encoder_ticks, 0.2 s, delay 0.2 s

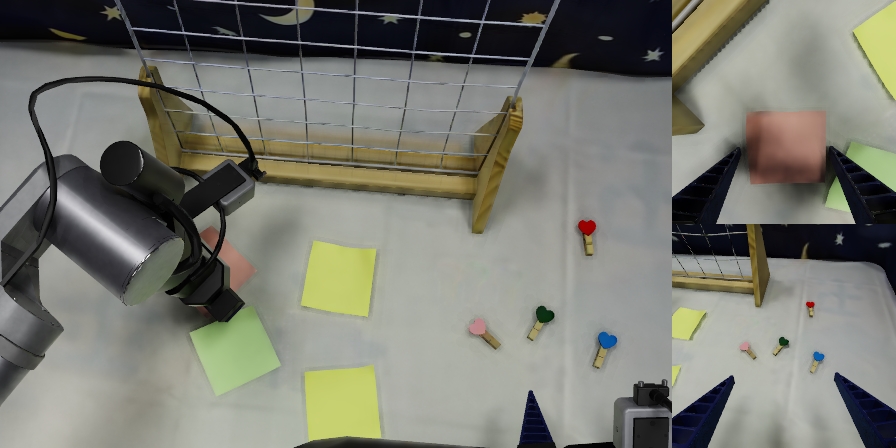R joints 47 -20 14 -143 -6 31 -87, 248 -216 109, 81 12 -58, 14 -99 0, 103. L joints -25 32 -25 -98 36 83 97, 373 178 13, 20 -17 -97, -66 -75 -1, 91. Camera 137 14 876, 33 2 -94, 7 -100 0
2585,1818,2208,422,1979,2405,1053,103,1768,2416,1768,932,2457,2993,3154,91

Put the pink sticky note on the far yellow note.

2585,1818,2208,422,1979,2405,1053,103,1763,2413,1768,939,2457,2994,3155,90
